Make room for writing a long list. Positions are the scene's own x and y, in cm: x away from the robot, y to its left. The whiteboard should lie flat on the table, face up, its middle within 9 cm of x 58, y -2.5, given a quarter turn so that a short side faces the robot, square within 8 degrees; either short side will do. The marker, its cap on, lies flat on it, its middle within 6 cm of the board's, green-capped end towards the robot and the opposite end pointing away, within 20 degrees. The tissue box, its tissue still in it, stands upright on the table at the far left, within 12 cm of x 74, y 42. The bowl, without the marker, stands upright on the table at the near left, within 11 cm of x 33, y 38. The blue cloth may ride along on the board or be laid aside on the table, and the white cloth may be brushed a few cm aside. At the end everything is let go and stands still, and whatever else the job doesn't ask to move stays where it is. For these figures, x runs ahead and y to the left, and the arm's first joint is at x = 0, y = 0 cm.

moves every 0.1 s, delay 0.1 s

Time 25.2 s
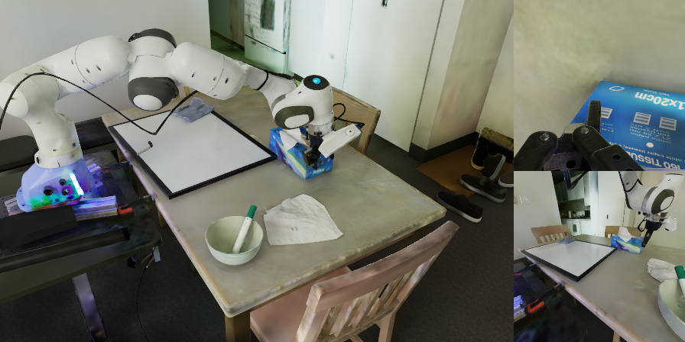C533 R557694557518594529418530451069e436593512

R465496530496507504500
R469495521496506504500
R468495522495506504500
R468496522495506503500
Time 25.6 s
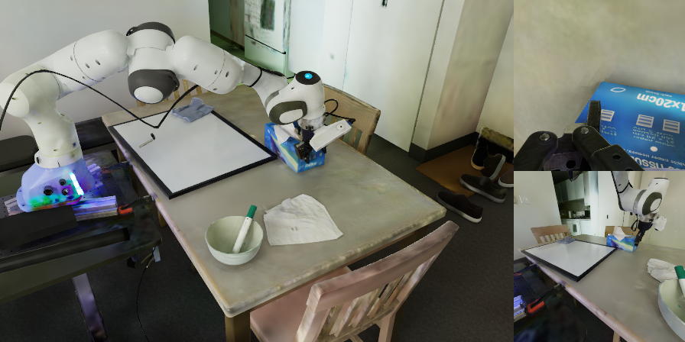C533 R551694568516595528416528454069e435589514

R469497520495506503500
R468497525495506503500
R467497527495505503500
R470496524495505503500
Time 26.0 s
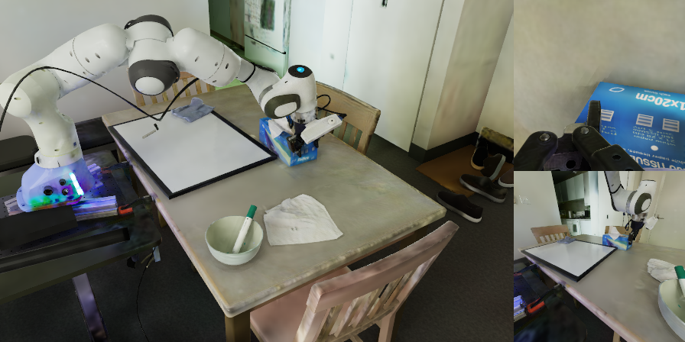C533 R545694578515595527415526455069e435586518

R470496525496504503500
R471496527496504502500
R474497522496504502500
R473497525495504502500
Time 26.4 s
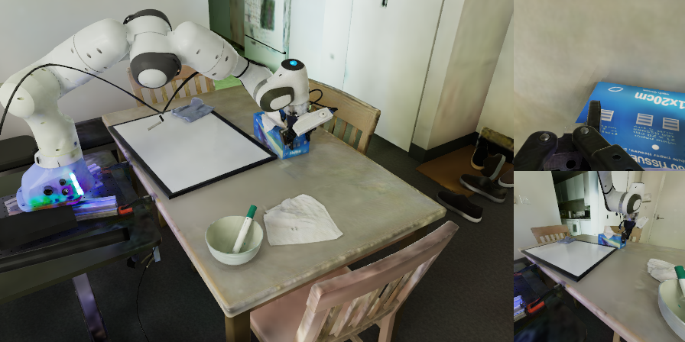C533 R538694591513596526414524455069e434583524

R472497527496504501500
R474497523496504501500
R473497525496504501500
R473496526496504501500
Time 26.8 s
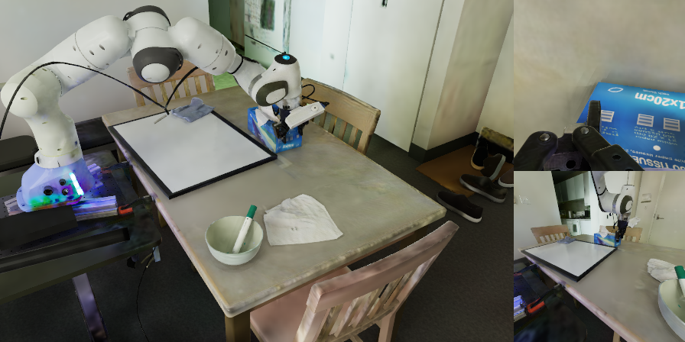C533 R533694601512596525414523455069e434582528

R475496522496504500500
R474496524496504500500
R474496526497505499500
R476496522497505499500
